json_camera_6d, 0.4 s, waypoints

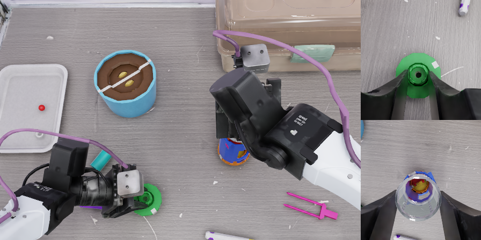R 119 -8 728, -2 -34 94, 100 -9 -2, 61. L -81 166 819, 88 12 45, 10 90 -43, 30. Camera 856, -4 -42 -90
{"right": {"position": [0.119, -0.008, 0.728], "rotation": [-0.088, -0.935, -0.343, 0.996, -0.088, -0.016], "gripper": 0.061}, "left": {"position": [-0.081, 0.166, 0.819], "rotation": [0.457, -0.424, -0.782, 0.100, 0.898, -0.428], "gripper": 0.030}}

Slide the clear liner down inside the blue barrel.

{"right": {"position": [0.118, -0.007, 0.731], "rotation": [-0.092, -0.933, -0.347, 0.995, -0.095, -0.009], "gripper": 0.050}, "left": {"position": [-0.081, 0.167, 0.819], "rotation": [0.462, -0.428, -0.777, 0.101, 0.896, -0.433], "gripper": 0.017}}
